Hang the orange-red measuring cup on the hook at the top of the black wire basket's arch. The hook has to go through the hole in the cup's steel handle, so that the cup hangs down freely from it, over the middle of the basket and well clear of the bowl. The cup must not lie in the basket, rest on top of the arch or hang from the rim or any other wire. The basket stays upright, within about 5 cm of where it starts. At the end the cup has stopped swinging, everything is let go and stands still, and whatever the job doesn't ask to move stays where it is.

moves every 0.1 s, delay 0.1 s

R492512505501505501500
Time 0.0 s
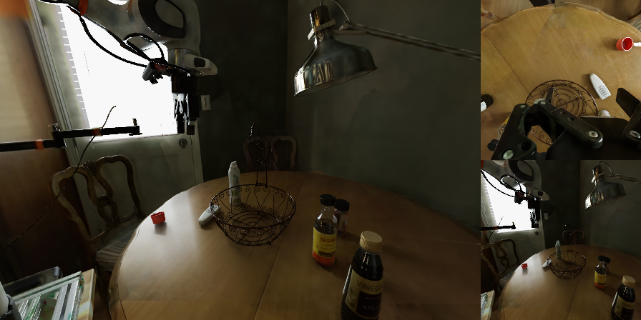C516 R457521391492599489446505584090e392439302

R485524511501510503500
R478534517502514504500
R481530515502512503500
R480531516502513503500
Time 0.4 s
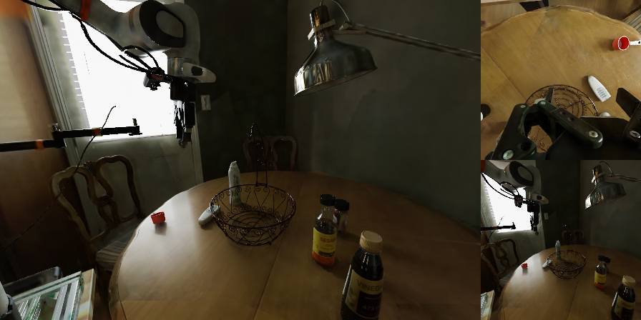C516 R454527393489599490452503588090e393439303

R478532517502515504500
R475535519503517504500
R481526515502513503500
R481528515502514503500
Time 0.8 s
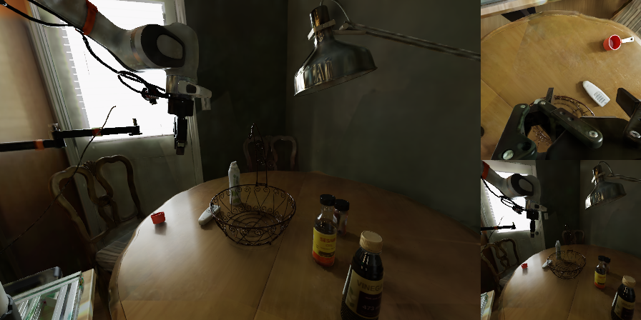C516 R448537397484598493464501593090e394440305

R479529517502515504500
R476533519502517505500
R474537519501518506500
R474539520501519506500
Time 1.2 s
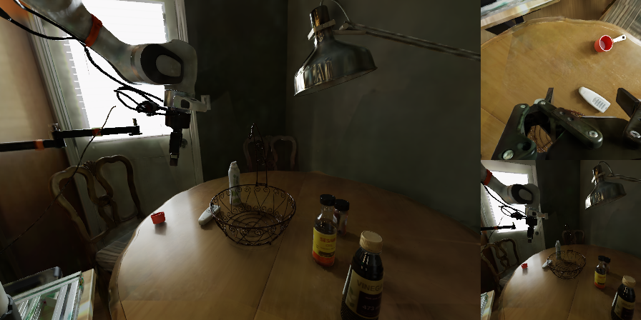C516 R442546402479598497477498597090e396440307

R475538519500519506500
R475538520500519506500
R475538520500519507500
R476535519500518507500
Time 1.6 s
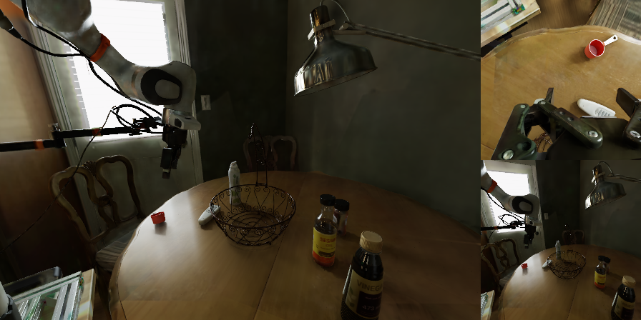C516 R434557406473596501495498600090e400440312

R476535519499519507500
R476536520499520507500
R478533519499518507500
R477534519499518508500
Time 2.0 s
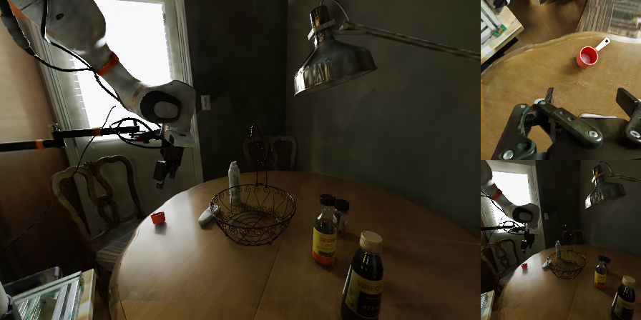C516 R427568411467594505512499599090e405442317

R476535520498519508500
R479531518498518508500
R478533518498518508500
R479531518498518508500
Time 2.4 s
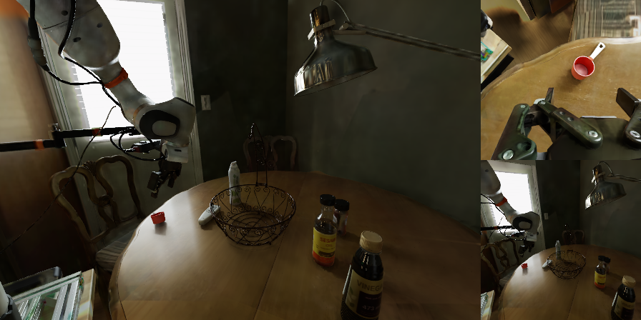C516 R421578416461592509529503596090e410444323

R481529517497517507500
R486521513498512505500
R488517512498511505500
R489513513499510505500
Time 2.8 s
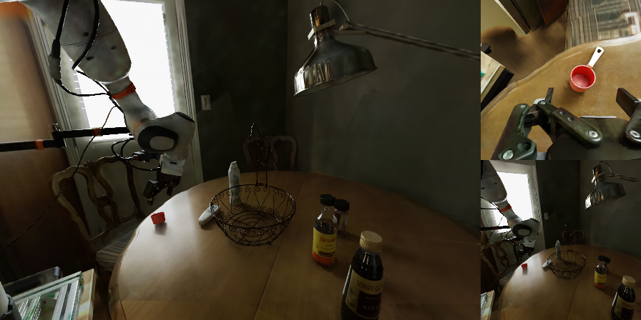C516 R416587418457589512541507591090e415447329

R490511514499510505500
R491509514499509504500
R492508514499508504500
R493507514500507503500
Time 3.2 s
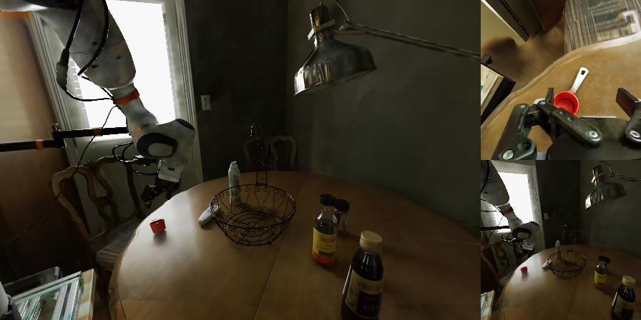C516 R413590420454588514547511587090e417449332

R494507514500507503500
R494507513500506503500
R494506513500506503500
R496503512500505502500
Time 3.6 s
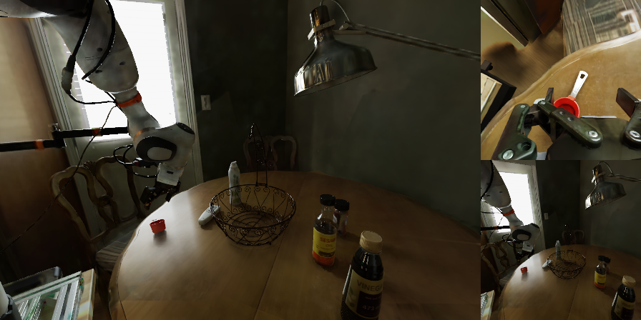C516 R411593421453587515551513585090e418451334

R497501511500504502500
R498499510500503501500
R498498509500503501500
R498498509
